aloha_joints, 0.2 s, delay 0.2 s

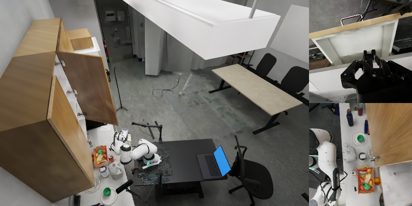R joints 52 61 -81 -148 96 112 -104, 364 -229 26, 22 10 -97, -13 99 7, 43. Camera -3 1060 2001, -6 -74 -67, -100 8 0
[0.901, 1.066, -1.409, -2.577, 1.667, 1.954, -1.821, 0.48]

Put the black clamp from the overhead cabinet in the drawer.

[0.756, 1.149, -1.187, -2.501, 1.837, 2.033, -2.010, 0.03]
